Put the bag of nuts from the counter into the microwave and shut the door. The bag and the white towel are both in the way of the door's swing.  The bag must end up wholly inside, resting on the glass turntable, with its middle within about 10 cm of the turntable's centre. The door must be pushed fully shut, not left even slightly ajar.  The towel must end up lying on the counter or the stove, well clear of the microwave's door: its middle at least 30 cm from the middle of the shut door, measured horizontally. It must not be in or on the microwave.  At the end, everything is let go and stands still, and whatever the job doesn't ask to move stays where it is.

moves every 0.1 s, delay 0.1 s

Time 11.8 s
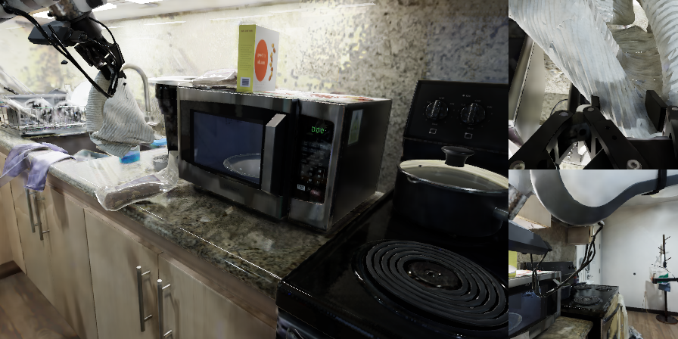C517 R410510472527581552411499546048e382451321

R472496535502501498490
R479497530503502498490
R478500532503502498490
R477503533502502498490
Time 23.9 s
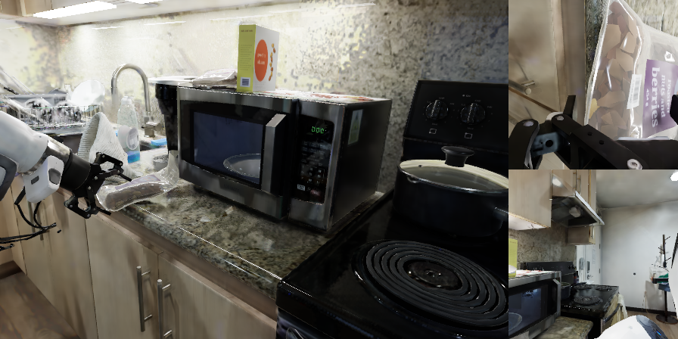C517 R424580434551564558540423550088e359467339

R496501518503503502500
R496500515502502502500
R497499513502501503500
R496499512502501503460
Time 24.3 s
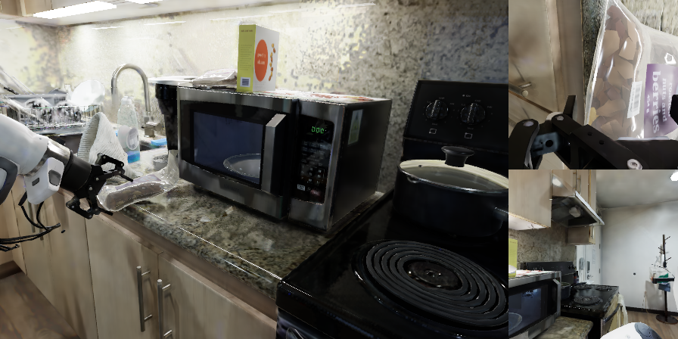C517 R425580436553563557540422548088e355470341

R495499512502500503460
R496498512502500502460
R498497512501500501460
R500497511501499501460
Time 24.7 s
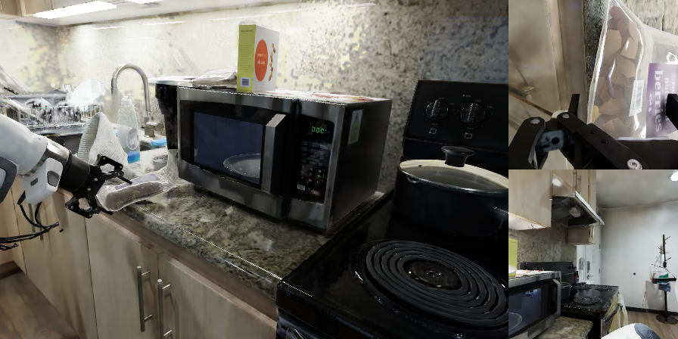C517 R423581436552563557542423547081e354470340

R501497511501499501460
R501497510
R501497510
R501497510
R501497510
R501497510
R501497510
R501497510
R501497510
R501497510
R501497510
R501497510
R501497510
R499489508500495501490
R498482505500491501490
R496475502499488502490
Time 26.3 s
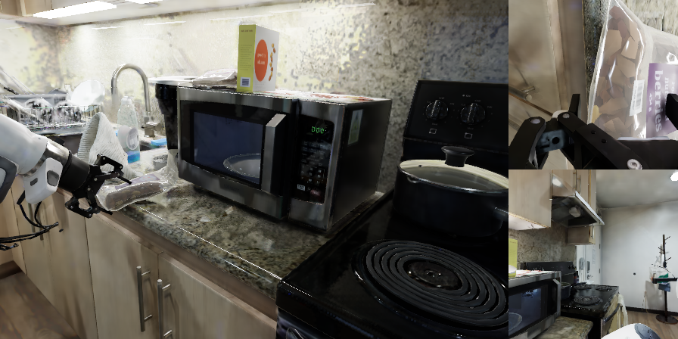C517 R423581436552563557541423548081e355469340

R495468500500485503490
R493467492499485504460
R488468486498485505460e535458463
R486475485499489504460
